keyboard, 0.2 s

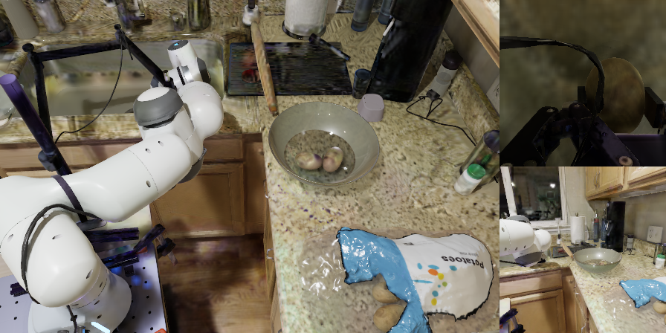R -143 1036 981, 23 97 -5, 28 -1 96, 56. Camera 863, 0 80 60, 100 0 0

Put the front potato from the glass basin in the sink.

> a1 s1 x40
